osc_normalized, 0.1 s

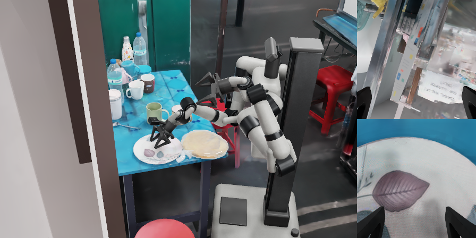R 493 112 40, 61 36 -71, 51 -86 0, 58. L 279 252 410, 92 0 -39, -13 94 -31, 89. Camera 179 1574 1199, 11 -82 -56, -99 -13 0

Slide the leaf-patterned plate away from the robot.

[-0.015, 0.012, -0.006, 0.000, 0.000, 0.000, -0.32, 0.000, 0.000, 0.000, 0.000, 0.000, 0.000, -0.98]
